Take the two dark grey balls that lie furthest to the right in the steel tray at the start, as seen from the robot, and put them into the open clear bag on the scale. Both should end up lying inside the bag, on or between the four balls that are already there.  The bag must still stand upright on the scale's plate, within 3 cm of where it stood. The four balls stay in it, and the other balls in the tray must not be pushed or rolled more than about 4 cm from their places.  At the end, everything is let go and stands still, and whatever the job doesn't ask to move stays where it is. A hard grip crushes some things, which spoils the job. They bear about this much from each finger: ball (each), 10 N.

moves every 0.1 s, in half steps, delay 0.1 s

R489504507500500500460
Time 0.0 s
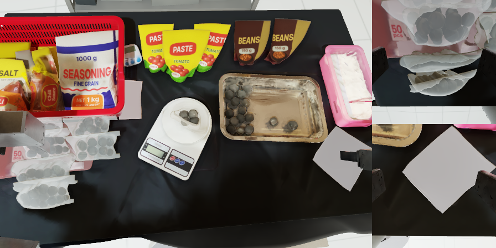C569 R628665295496595530600501508094e649651229 L416665295500600501600500507094e414637238

R479508512498500500460 L504500500
R452514526496500500467 L506500500
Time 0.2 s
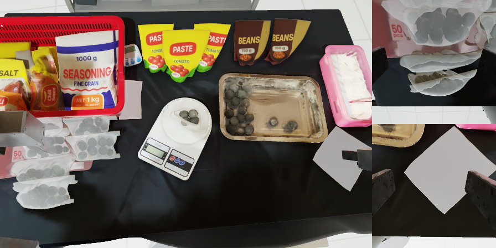C569 R626666295496595529600501509066e648651230 L416665295500600501600500507094e414637238

R429520540496500498482 L504500500
R410528551496500498494
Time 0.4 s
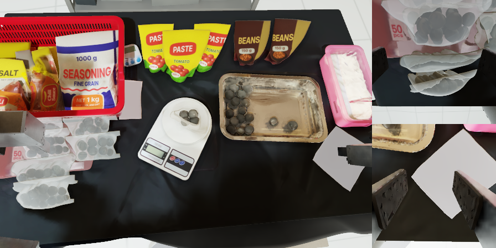C569 R620668298496596528600501509045e643651232 L416665295500600501600500507094e414637238

R399532556494500500500
R408532551
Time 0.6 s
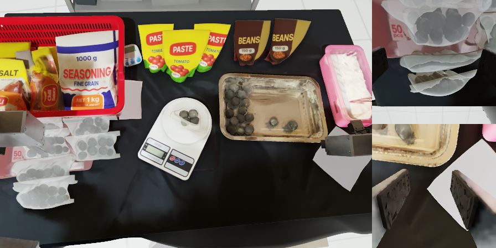C569 R610671304497596526600501509042e636651236 L416665295500600501600500507094e414637238

R420532546496500498500
R445524530
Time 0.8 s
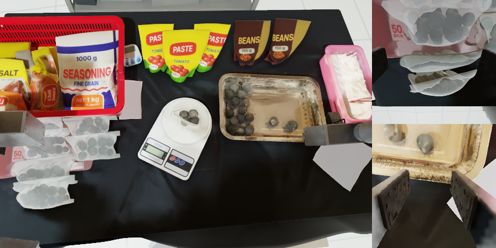C569 R600675310497597525600501509041e629649239 L416665295500600501600500507094e414637238

R469514516
R488508505
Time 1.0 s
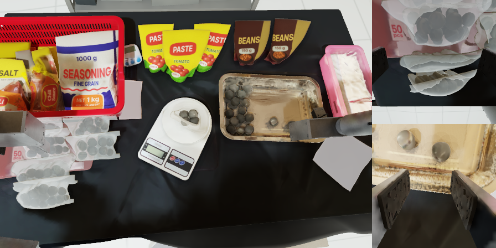C569 R595677313497597524600501509041e625648241 L416665295500600501600500507094e414637238

R498504500
hold
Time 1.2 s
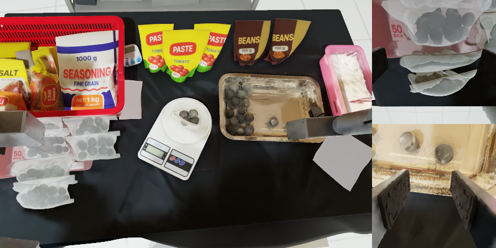C569 R594677313497597524600501509041e624648241 L416665295500600501600500507094e414637238

hold
hold
hold
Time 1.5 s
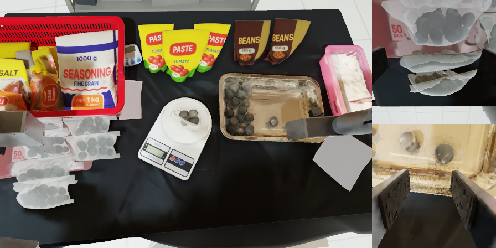C569 R594677313497597524600501509041e624648241 L416665295500600501600500507094e414637238

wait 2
R507506511
R512514521498502500500
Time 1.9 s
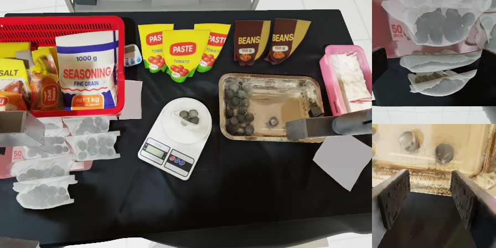C569 R594678314497597524600501509041e625648241 L416665295500600501600500507094e414637238

R519526534
R523536540
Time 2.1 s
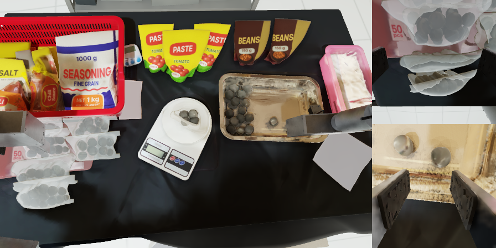C569 R596680316498597523600500508041e625648242 L416665295500600501600500507094e414637238

R514540529
R505542516
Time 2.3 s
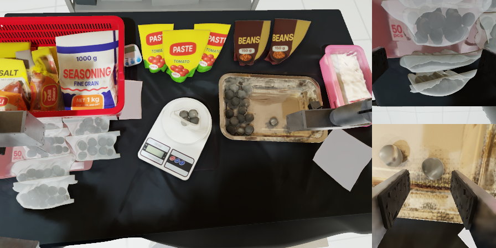C569 R598684321498597524600500507041e627647242 L416665295500600501600500507094e414637238

R501538510
R499530508
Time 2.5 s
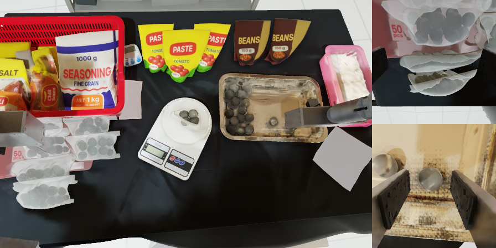C569 R598687323498597524600501507041e627648242 L416665295500600501600500507094e414637238

R500518504
R500504500
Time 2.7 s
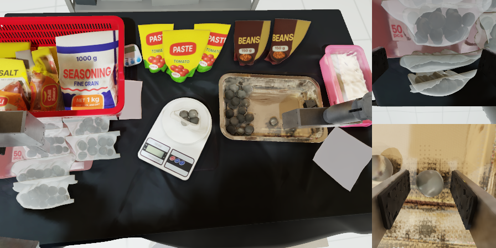C569 R598690324498597524600501507041e627648241 L416665295500600501600500507094e414637238

hold
hold
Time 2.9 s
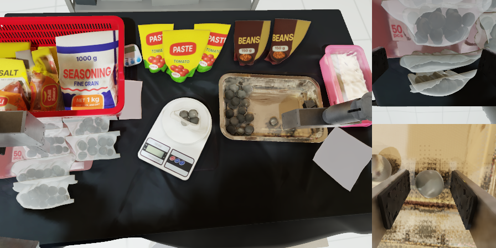C569 R598690324498597524600501507041e627648241 L416665295500600501600500507094e414637238

R500506498
R498510498
R498508498
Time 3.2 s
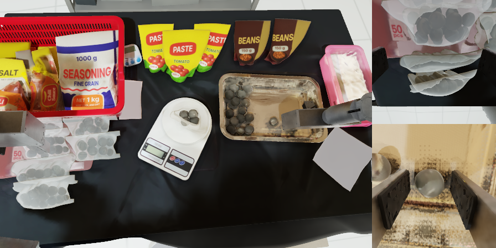C569 R598691324498597524600501507041e627648241 L416665295500600501600500507094e414637238

R500504498
R500502498498500500484
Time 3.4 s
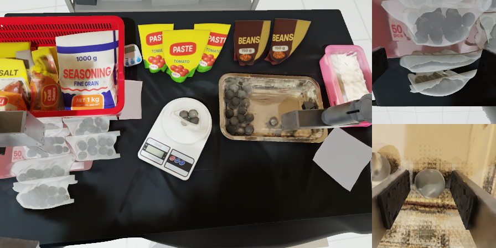C569 R598692324498597524600501507041e627649241 L416665295500600501600500507094e414637238

R500502500498500500484
R500500502500500500495
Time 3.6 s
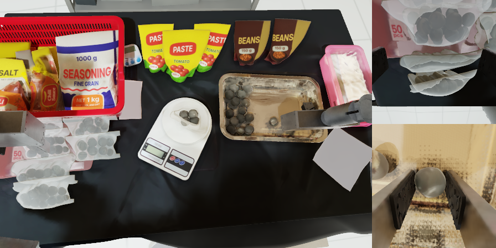C569 R598692323498597523600501507029e627649240 L416665295500600501600500507094e414637238

hold
hold
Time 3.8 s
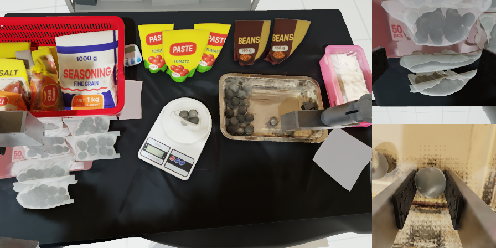C569 R598692323498597523600501507028e627649240 L416665295500600501600500507094e414637238

hold
R498486500
R496474500502502500500
R490444497504506500500
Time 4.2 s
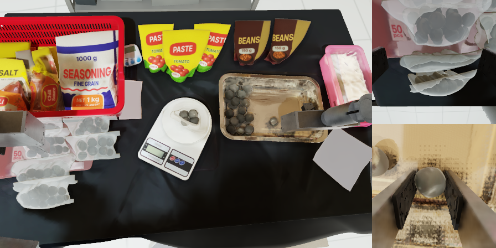C569 R598692322498597523600500507028e627648241 L416665295500600501600500507094e414637238

R484414499504510500500
R454414496504510502500
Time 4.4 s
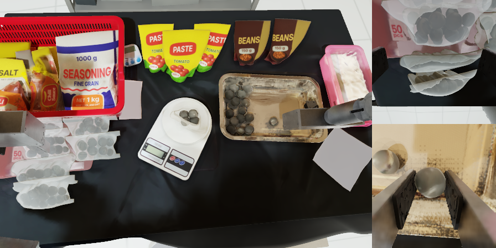C569 R597684322499597524600500505028e625647243 L416665295500600501600500507094e414637238

R428424492506510502500
R399454486506512500500
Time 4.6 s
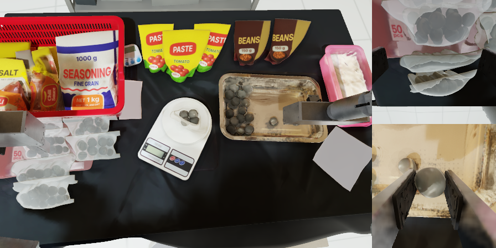C569 R591675321499597526600501500028e620645246 L416665295500600501600500507094e414637238

R379482482506512500500
R371494478506510500500
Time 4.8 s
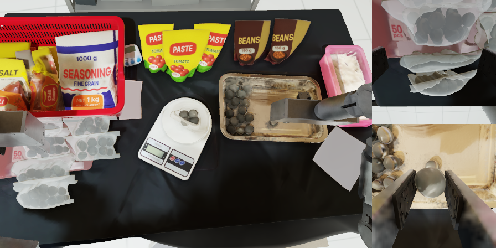C569 R580671320500596529600501495028e611643247 L416665295500600501600500507094e414637238

R371498478506512500500
R371500480506512502500
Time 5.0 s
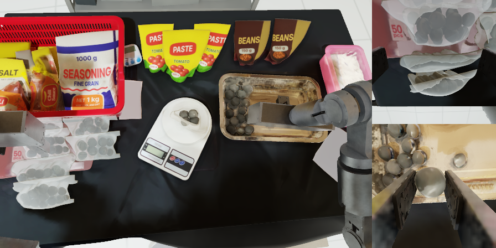C569 R566671318502595530599501490028e601641244 L416665295500600501600500507094e414637238

R371500480506510502500e428476492
R373498478506510500500e434468499
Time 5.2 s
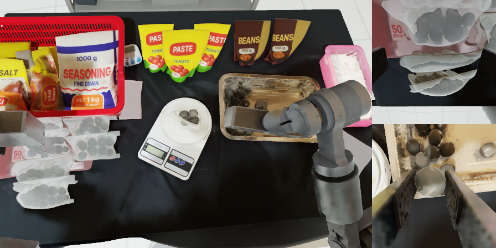C569 R552671315502595532599503485028e592639242 L416665295500600501600500507094e414637238

R375498480506512498500
R387498483506510500500
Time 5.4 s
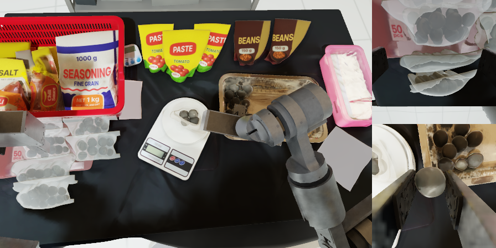C569 R539671313504594534598503480028e585636242 L416665295500600501600500507094e414637238

R399498484506508500500e448460504
R431498488504506500500e474468520
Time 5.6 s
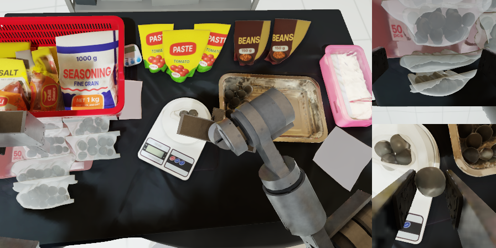C569 R527672311505593535597503476028e578632241 L416665295500600501600500507094e414637238

R460496495
R484498499
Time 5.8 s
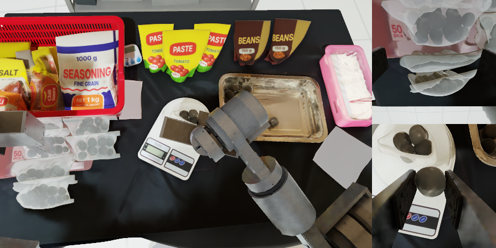C569 R521672310506593536597504475028e575629243 L416665295500600501600500507094e414637238

hold
hold
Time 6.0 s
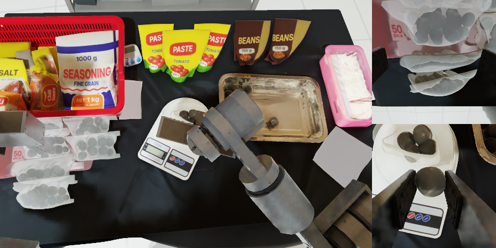C569 R519671310506593536597504475028e575628243 L416665295500600501600500507094e414637238

hold
R503500514
R506498529
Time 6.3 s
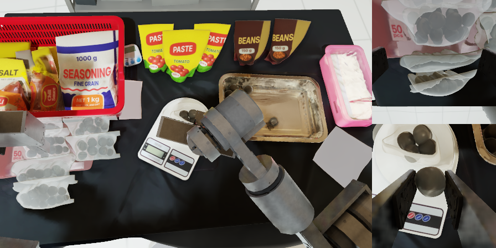C569 R519671310506593536597504475028e575628244 L416665295500600501600500507094e414637238

R512498549
R519500566e522472552
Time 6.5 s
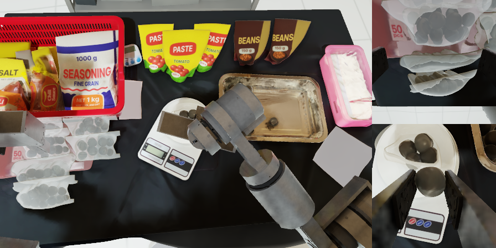C569 R520671314506593537597504475028e575626246 L416665295500600501600500507094e414637238

R516510551e523480542
R511518533
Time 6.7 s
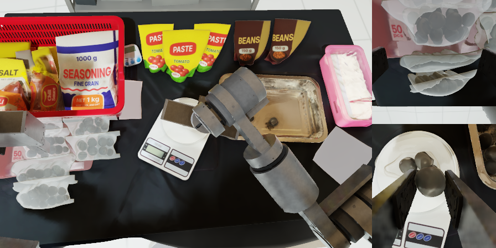C569 R522671321506593537597504475028e577624251 L416665295500600501600500507094e414637238

R507522517
R505524508
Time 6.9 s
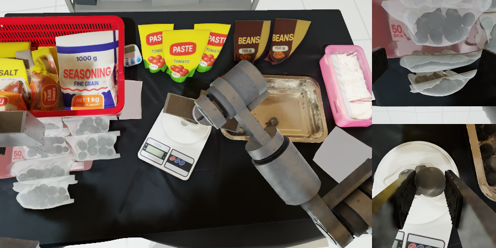C569 R523673324506593537597504475028e579623253 L416665295500600501600500507094e414637238

R502514504500502500506
R500504502500502500506
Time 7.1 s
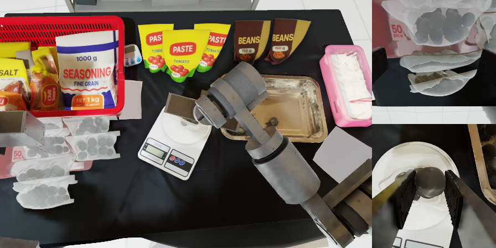C569 R523675325506593537597504475029e579623253 L416665295500600501600500507094e414637238

Re507498509
Re507498509
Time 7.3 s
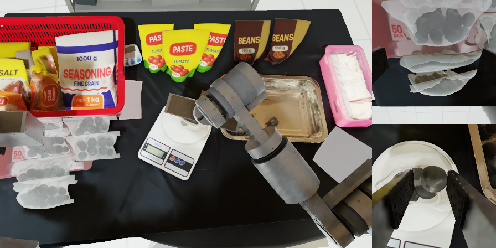C569 R523676325506593537597504474033e579624253 L416665295500600501600500507094e414637238

hold
hold
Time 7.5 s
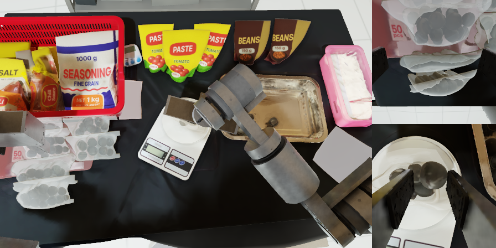C569 R523677324506593537597504474033e580624253 L416665295500600501600500507094e414637238

hold
hold
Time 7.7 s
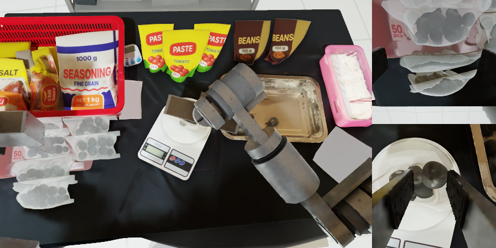C569 R523677324506593537596504474033e580624253 L416665295500600501600500507094e414637238

R500486498498498500500
R500472496498496500500
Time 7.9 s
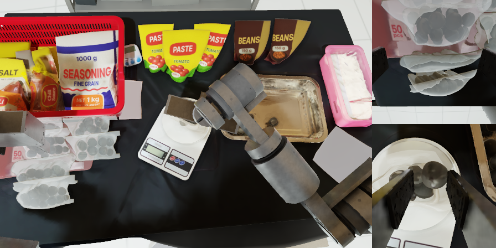C569 R523676324506593536597504474033e580623253 L416665295500600501600500507094e414637238

R510452497498492500507
R519436493496490500507
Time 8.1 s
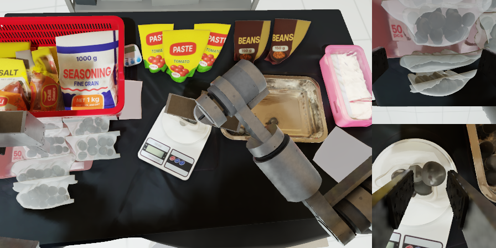C569 R524672324506593536597503476036e580622254 L416665295500600501600500507094e414637238

R549458492496490500500
R575484490496490500500
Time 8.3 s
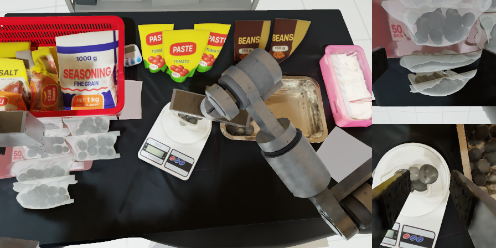C569 R527665323504594535598503481040e583622256 L416665295500600501600500507094e414637238

R605504486494488500500
R622512484494486498500
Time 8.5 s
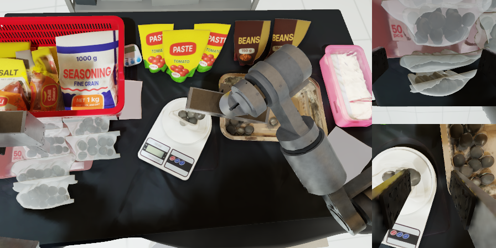C569 R536664322502594534599503485040e590626258 L416665295500600501600500507094e414637238

R630516484492486497500
R628518484492484499500
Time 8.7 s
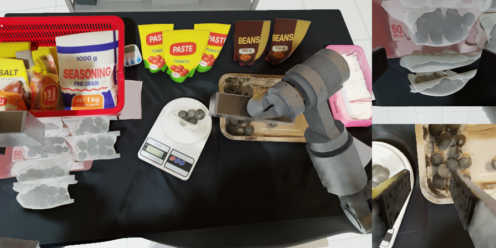C569 R549665321501595532600502491040e601631258 L416665295500600501600500507094e414637238

R623532488494486500500
R619546489492486497500
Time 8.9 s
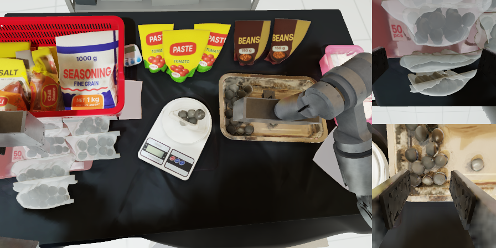C569 R562667319499596529600501498040e612635257 L416665295500600501600500507094e414637238

R601554494492488497500
R582558501494488500500
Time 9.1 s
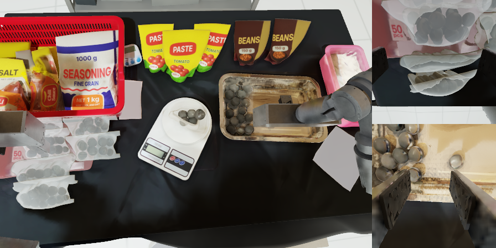C569 R575672318499596526600500503040e623639255 L416665295500600501600500507094e414637238

R552544500496492500500
R530530500498496500500
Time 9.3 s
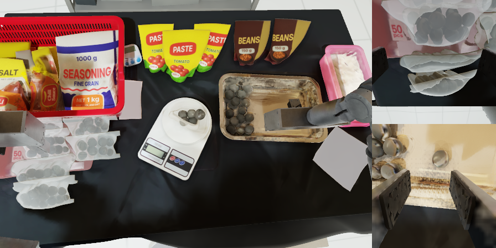C569 R582678318498597524600500507040e630641253 L416665295500600501600500507094e414637238

R512514499
R504504498
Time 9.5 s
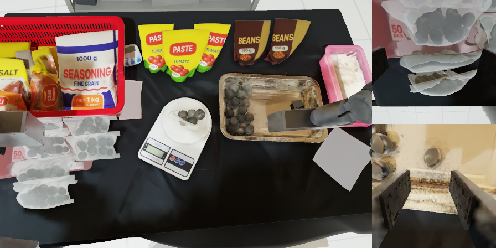C569 R584680319497597524600501509040e632642251 L416665295500600501600500507094e414637238

hold
hold
